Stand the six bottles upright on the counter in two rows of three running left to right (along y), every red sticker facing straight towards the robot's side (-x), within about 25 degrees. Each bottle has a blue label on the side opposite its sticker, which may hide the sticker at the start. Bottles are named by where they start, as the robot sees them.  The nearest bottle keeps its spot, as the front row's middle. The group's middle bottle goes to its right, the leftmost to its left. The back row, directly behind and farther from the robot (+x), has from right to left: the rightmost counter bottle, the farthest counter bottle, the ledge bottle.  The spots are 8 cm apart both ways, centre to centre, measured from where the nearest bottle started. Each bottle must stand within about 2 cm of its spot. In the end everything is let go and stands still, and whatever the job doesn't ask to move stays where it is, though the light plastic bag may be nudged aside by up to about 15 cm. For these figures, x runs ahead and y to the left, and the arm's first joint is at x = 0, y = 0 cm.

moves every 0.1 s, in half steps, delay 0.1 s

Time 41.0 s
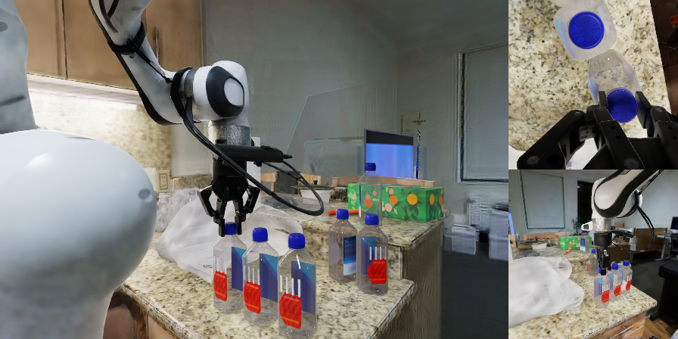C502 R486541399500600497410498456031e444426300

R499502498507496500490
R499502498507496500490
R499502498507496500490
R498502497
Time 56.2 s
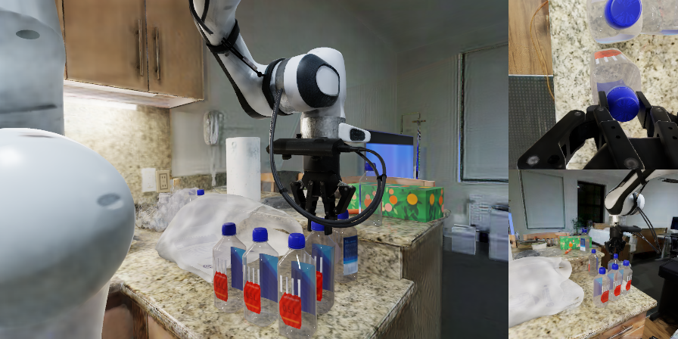C502 R531539391497600498428499570031e458427312

R487518494506508494490
R490516495506508494490
R490512495504506495490
R491506496504506495490
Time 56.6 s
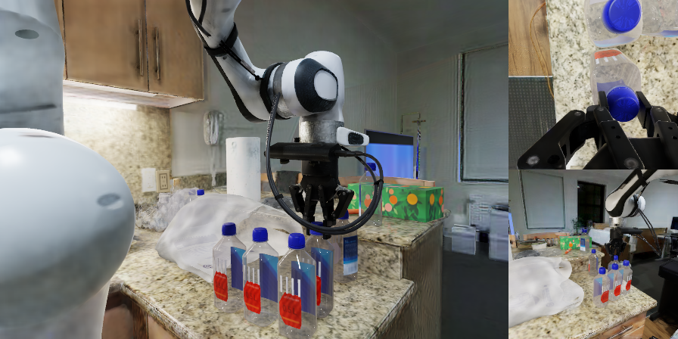C502 R531541391497600498429500571031e458427312

R492504498504506495490
R492502498504506495490
R492502498504506495490
R491502496502504496490
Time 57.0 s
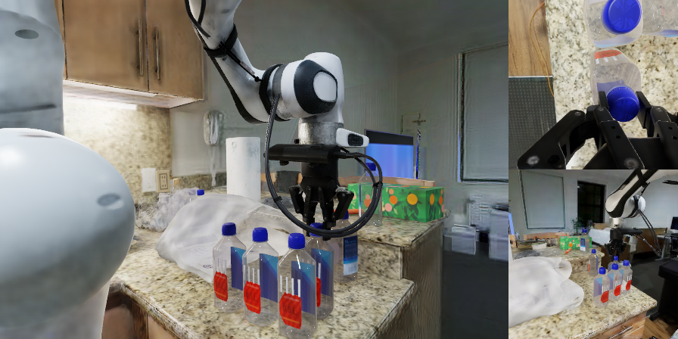C502 R531542391498600499430500572031e458426311

R491498496
R495498496
R498496497
R503498498
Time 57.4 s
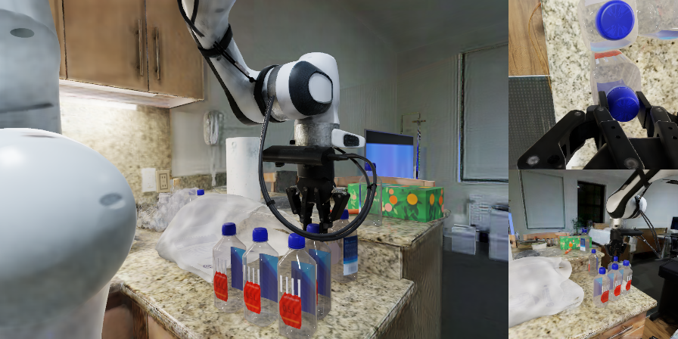C502 R529541390499600500431499572031e456426310

R503500498
R506502499
R504502500
R504502500
